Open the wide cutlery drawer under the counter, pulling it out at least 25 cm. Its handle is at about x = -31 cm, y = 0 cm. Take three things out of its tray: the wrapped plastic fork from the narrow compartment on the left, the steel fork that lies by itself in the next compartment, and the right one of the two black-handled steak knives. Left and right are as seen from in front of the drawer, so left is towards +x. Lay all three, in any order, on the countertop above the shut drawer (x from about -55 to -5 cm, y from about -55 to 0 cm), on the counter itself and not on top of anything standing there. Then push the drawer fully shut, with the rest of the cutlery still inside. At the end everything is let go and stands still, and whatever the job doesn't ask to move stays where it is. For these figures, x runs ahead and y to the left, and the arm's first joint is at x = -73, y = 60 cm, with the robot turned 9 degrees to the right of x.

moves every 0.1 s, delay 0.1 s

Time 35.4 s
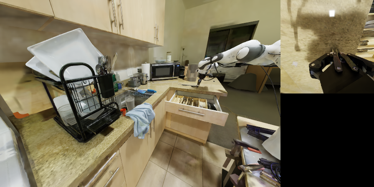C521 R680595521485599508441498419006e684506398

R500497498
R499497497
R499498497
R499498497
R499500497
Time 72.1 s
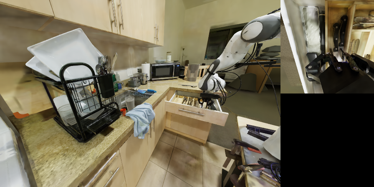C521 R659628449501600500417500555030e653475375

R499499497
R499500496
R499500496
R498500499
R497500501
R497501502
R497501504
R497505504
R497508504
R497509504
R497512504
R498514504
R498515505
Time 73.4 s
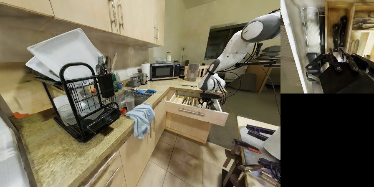C521 R658629448501600500416501555030e653475375

R498517506
R499518507
R500516509
R501514510
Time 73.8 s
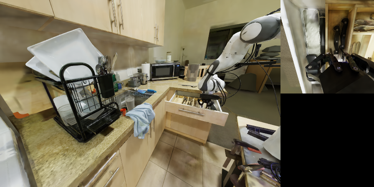C521 R657631447501600498416502554030e652476376

R501512511
R501511511
R501511511
R501510511
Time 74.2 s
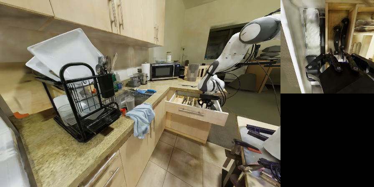C521 R658631447501600498416502554030e652477376

R501510510
R500509507
R499508504
R498505503
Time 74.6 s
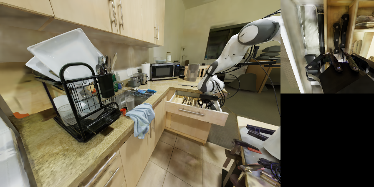C521 R658633449500600500417501556030e653478378

R498504502
R499504500
R499504500
R500504499
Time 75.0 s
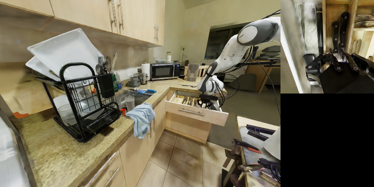C521 R658633450500600500417500555030e652478378

R500504499
R500504499
R500504499
R500504499
R500504499
R500504499
R500504498500500500471
R500504498500500500471
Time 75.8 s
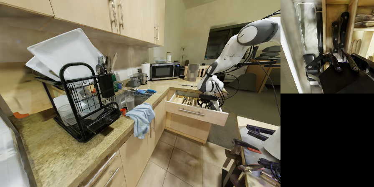C521 R658633450500600500417500555027e652478378

R500504498499500500473
R502504496499500500480
R502504496499500500481
R502504496499500500481
R502504496
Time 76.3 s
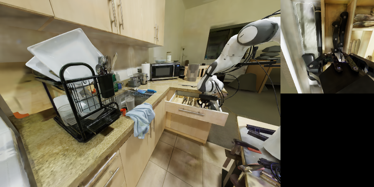C521 R657633450500600501417499555020e652478378

R502504496
R502504496
R502504496
R502492496
R502480496
R503465497
R503449498
R504430500
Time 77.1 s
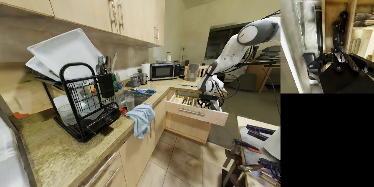C521 R658630451500600501416499555019e653476376

R504417500
R505411499
R506410498
R508412498498502500490
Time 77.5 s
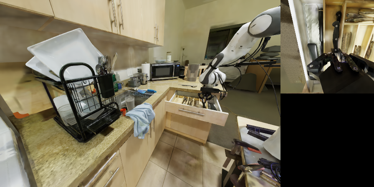C521 R660611456500600502416499554019e656468367

R509414498497502500490
R516431506497502500490
R522447514498502499490
R525464517498502499490
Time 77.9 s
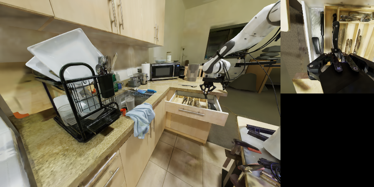C521 R663591460498600502416497554019e661463359

R530479522497501498490
R533487526497500498490
R534493529497500498490
R533495533497500499490
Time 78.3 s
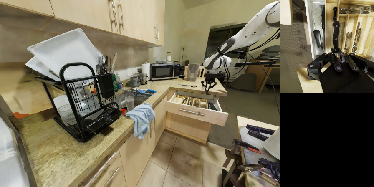C521 R672587468500600503416498555019e662464362

R532495535497500500490
R530494535497500500490
R530493536
R530492537
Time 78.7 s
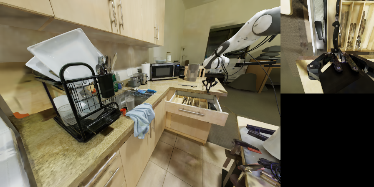C521 R681588478500600502416499555019e662470371

R529491536
R529491537
R529491538
R528490537
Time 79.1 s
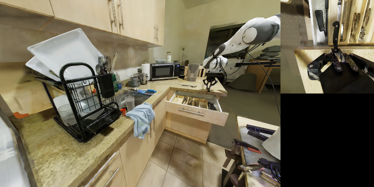C521 R690589489501600502416500555019e664478380

R529490538
R529490539
R528489538
R526491536
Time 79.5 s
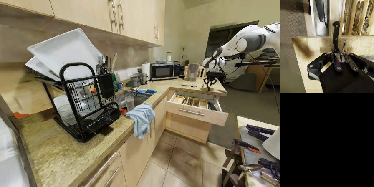C521 R699590499500600501416499555019e668487388

R523493532
R519494527
R515493523
R510490517
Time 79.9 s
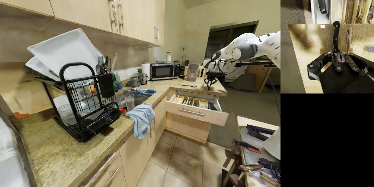C521 R706593508500600501416499555019e672496394

R506490512
R504491508
R502491505
R502492503
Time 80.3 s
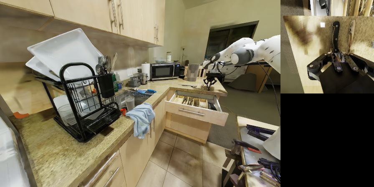C521 R707595511500600501416499555019e674502397

R502491503
R503493502
R502494501
R502494500
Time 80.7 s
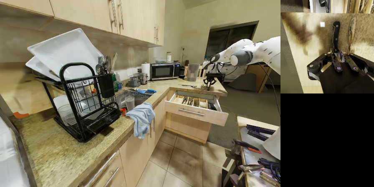C521 R708595512500600501416499555019e675504398

R501494498
R501494497
R501494497
R501494497
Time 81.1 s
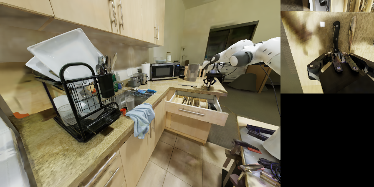C521 R708595513500600501416499555019e675504398

R501494497
R500494497
R500494498
R501495499
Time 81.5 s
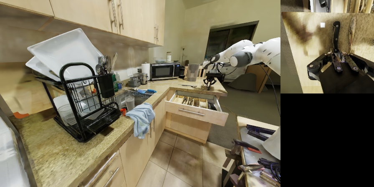C521 R708595512499600500416500554019e676505399

R501495500
R501495500
R501495500
R501496500
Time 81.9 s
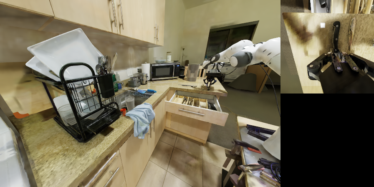C521 R708595512499600500416500554019e676505399

R500497499
R500498499
R499499498
R499499498
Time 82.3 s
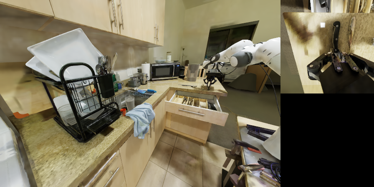C521 R708594512500600500416500555019e676505399

R499499498
R499499498
R500499498
R500499498
R501500498
R501500498
R500500498
hold
R500500498500499500514
R500501498500499500513
R499501499500499500513
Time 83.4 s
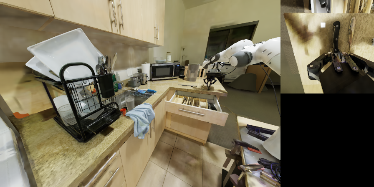C521 R708594512500600500416500555026e675505398

R499501500500499500507
hold
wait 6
R497488497501498499500
R493475493
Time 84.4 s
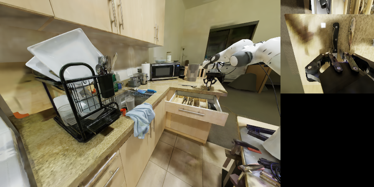C521 R708594512501600499416501554032e674503398

R483476483502495496500
R474482473502493493500
R468491465502491491500
R464499459502490490500
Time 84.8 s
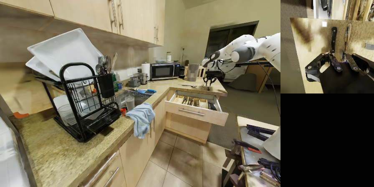C521 R702588508506600501413505549032e669495393

R465501456503490491500
R468501455503490491500
R470500454504491491500
R470499455504492491500
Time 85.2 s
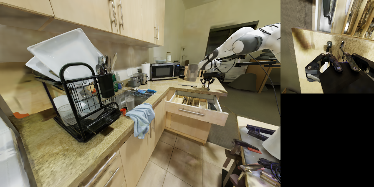C521 R691590497517599503408514537032e660483384

R470498457504492491500
R469497459505493491500
R469496461505493491500
R470496462506493492500
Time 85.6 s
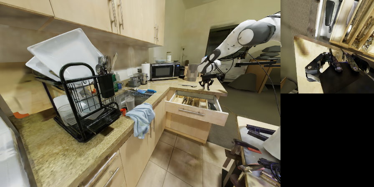C521 R681591485526596507407524527032e654475374

R470496463506493492500
R471496465506493492500
R471495466506493492500
R470495467506493492500
